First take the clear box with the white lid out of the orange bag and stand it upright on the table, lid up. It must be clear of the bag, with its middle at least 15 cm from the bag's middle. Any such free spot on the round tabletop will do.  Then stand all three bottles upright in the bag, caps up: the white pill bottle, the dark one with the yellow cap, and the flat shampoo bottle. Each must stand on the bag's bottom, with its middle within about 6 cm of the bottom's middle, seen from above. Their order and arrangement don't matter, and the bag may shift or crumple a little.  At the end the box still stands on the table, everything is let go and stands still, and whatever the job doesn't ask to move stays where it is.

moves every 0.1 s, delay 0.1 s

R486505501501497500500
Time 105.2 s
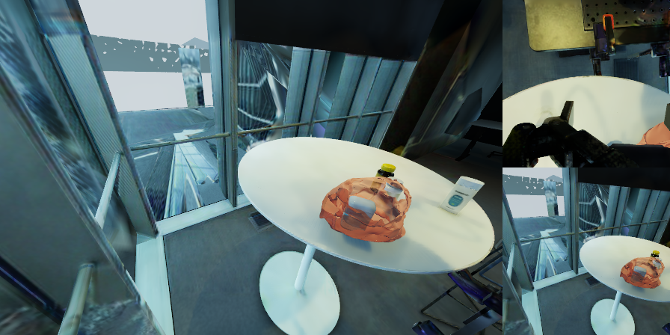C530 R652529321499596472410487459088e666430225

R472510503503494501500
R471510503503494501500
R464513505504493501495
R460515506504493502495
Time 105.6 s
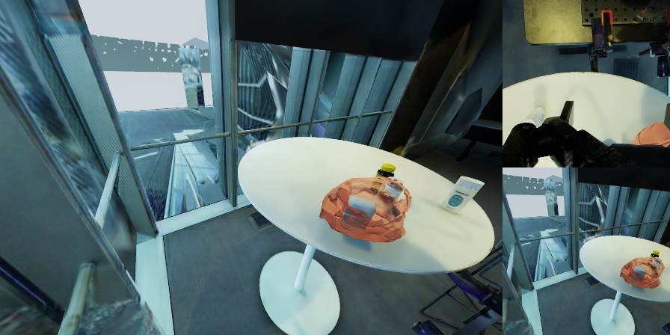C530 R647531321501596474412488453087e666430226

R454517507505493503500
R462514506504495502500
R462515506504494502500
R460515507505494502500
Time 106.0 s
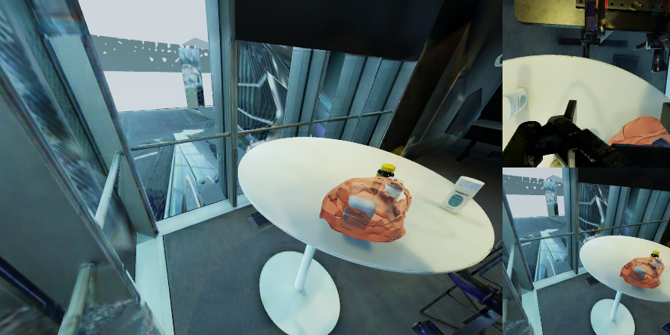C530 R635535322502597477417489446082e664430228

R454516507505493503500
R461514505504495502500
R460514505504495502495
R459515506505495502495
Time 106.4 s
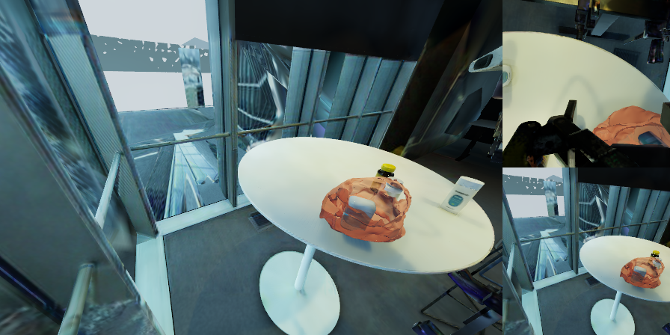C530 R624539324503598481422491438082e662429232

R454516507505494503500
R461514505504495503500
R460515506504495502500
R458515507505495502500
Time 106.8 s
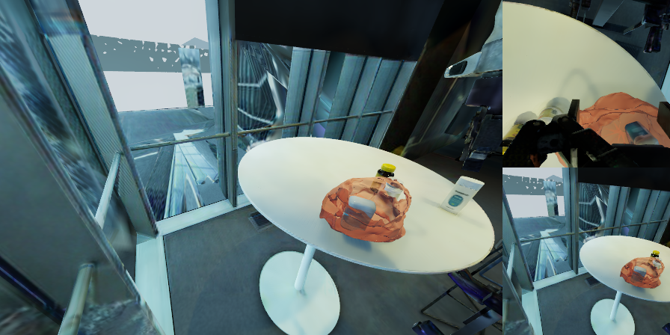C530 R612544325503599486428492431077e658429236

R453515508505494503500
R460512507504495502500
R459512508504495502494
R456513510504495502494
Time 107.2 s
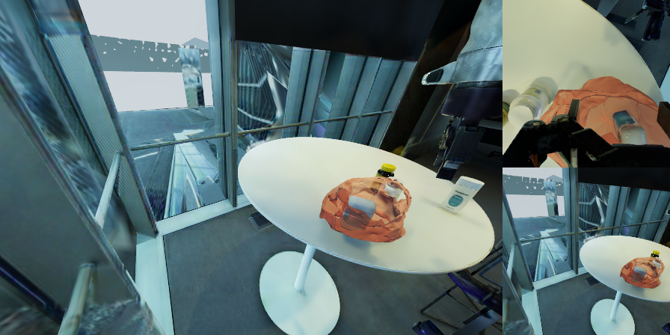C530 R602548325503599490433494426077e655429239

R451514510504494503495
R458512509503495502500
R459512509503495502500
R461511510504496502500
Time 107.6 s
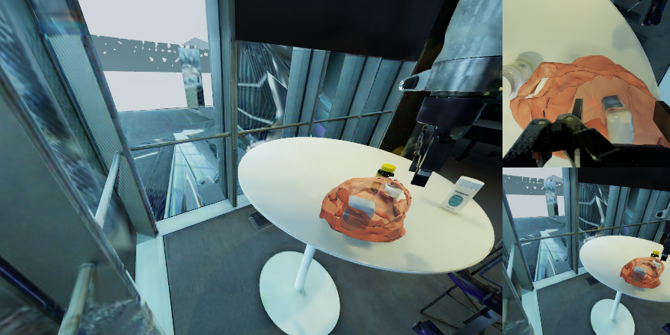C530 R591552327503600493439496421071e650430244

R462510510504496502500
R465509509503496502500
R470508508503497502500
R479505508502499501500
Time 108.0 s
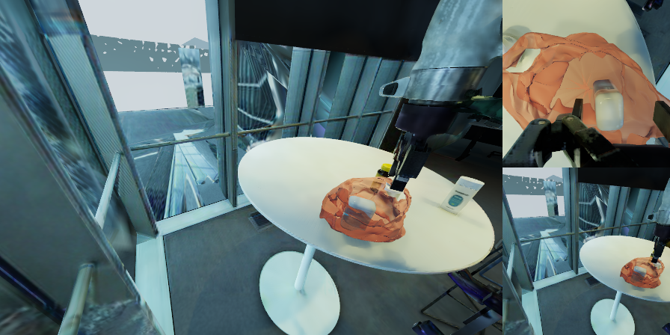C530 R582555328502600496444498417071e645431248

R482503508502499501500
R484502508
R484502507503499501500
R484502506503499501500
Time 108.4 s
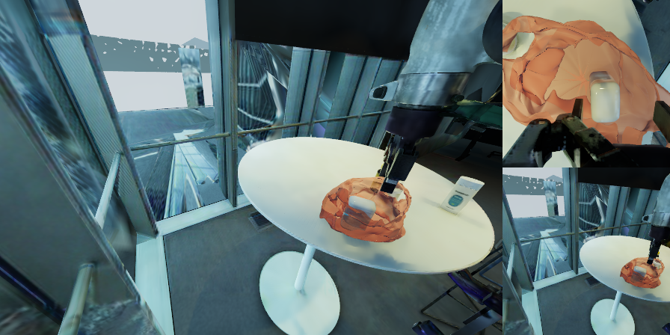C530 R578557328501600497446498416071e643432250

R484503506503499501500
R485502507503499501500
R486502507
R489501507
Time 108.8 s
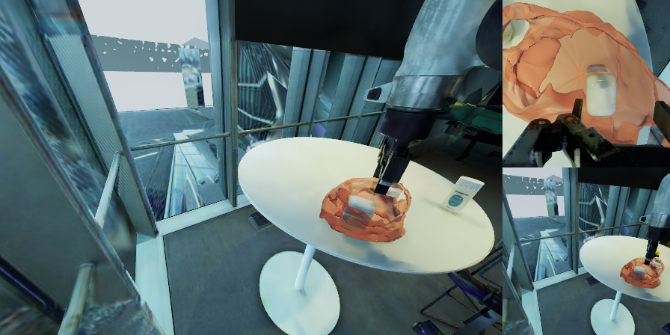C530 R575558328501600498447498415071e641432251

R492500506
R494499506
R494499506
R495498506
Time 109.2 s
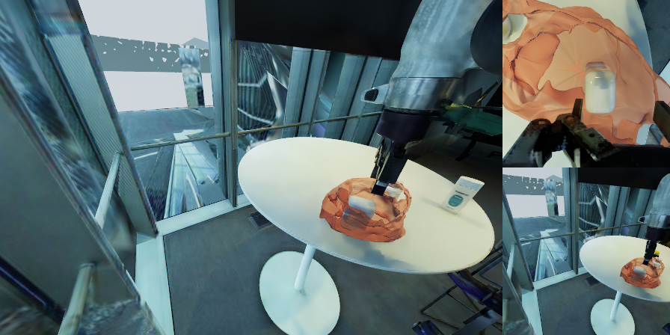C530 R574558329500600498448498415071e641433252

R495499506
R496499505
R497500503
R499500502
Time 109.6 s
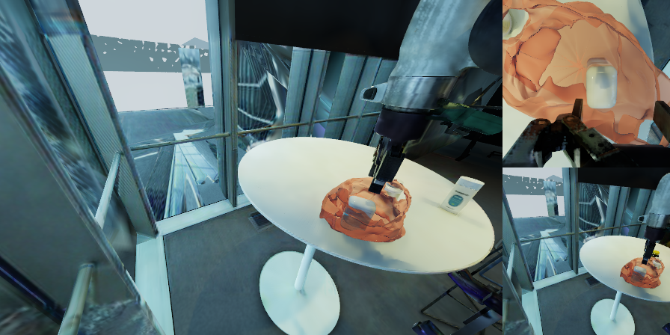C530 R573558330500600499447499415071e640433252

hold
hold
hold
hold
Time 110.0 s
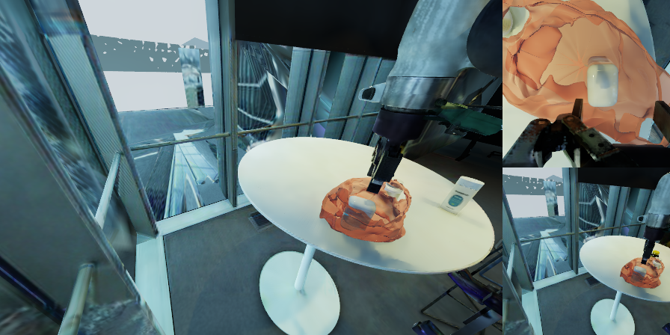C530 R572558330500600500447500415071e640433252

R502512502500498500500
R503524505
R504538506500496500500
R506548507499496500500
R507538505499496500500
